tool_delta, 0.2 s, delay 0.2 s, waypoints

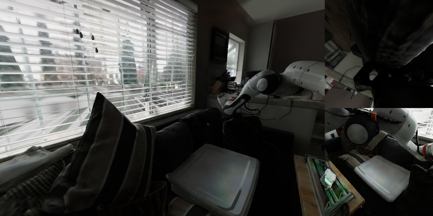R 701 415 1203, 58 78 23, -71 35 61, 56. Camera 858, 0 22 98, 100 2 0

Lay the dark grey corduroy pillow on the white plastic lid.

R506499499502503498444
